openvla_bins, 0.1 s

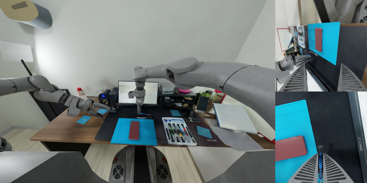R 16 192 725, -1 89 45, 26 -44 86, 10. L -248 159 598, 76 46 47, -63 69 36, 97. Base. Camera 573, 0 -89 -46

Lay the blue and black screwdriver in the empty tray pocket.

128 128 128 128 128 128 0 128 128 128 128 128 128 209 128 128 128
